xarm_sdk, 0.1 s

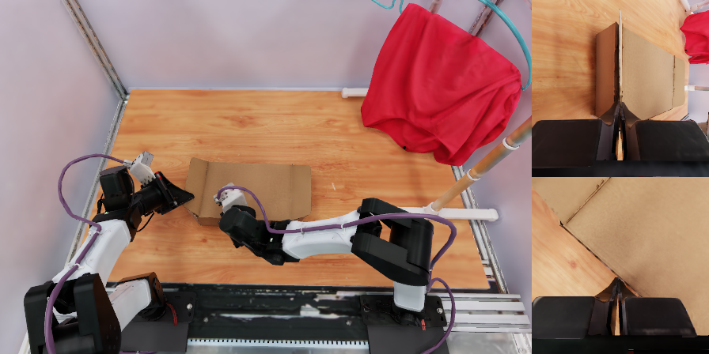R 206 122 40, 61 53 -59, 64 -77 -3, 0. L 270 241 97, 69 -51 -51, -1 -71 70, 2. Camera -117 12 855, 51 2 -86, 2 -100 -2
right.set_servo_cartesian([205.7, 122.2, 40.1, -177.5, -53.6, 37.8])
right.set_gripper_position(0)
left.set_servo_cartesian([269.9, 241.0, 97.3, 125.9, -30.1, 33.7])
left.set_gripper_position(16)

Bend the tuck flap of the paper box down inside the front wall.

right.set_servo_cartesian([209.4, 122.0, 34.5, -179.5, -53.7, 39.4])
left.set_servo_cartesian([269.8, 241.0, 97.1, 125.9, -30.1, 33.7])
left.set_gripper_position(0)
